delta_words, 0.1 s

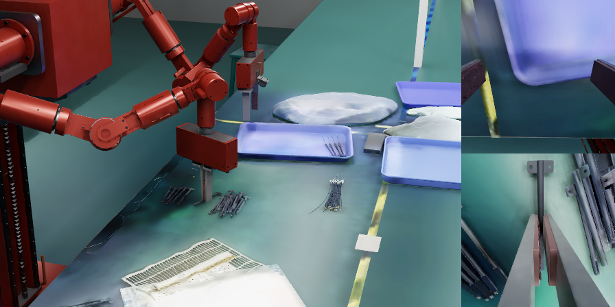R -59 819 1689, 0 100 0, 75 0 -66, 3. L 61 759 2153, 2 100 -1, -27 0 -96, 94. Camera 831, 0 39 92, 100 0 0

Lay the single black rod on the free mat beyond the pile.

R right 8 up 16 near 3 tipaway 0 close 3 L right 0
